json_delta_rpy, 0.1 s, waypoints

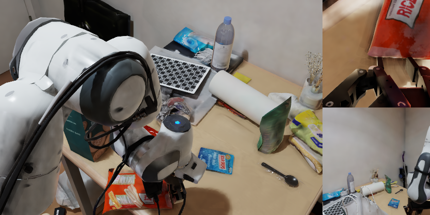R 428 -16 20, -1 1 -100, 55 83 0, 40. Camera -8 -330 971, 54 44 -72, 64 -77 0

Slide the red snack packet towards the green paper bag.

{"arm": {"position": {"x": -15.5, "y": 23.0, "z": 0.3}, "rotation": {"roll": -0.6, "pitch": -0.2, "yaw": 0.5}}}
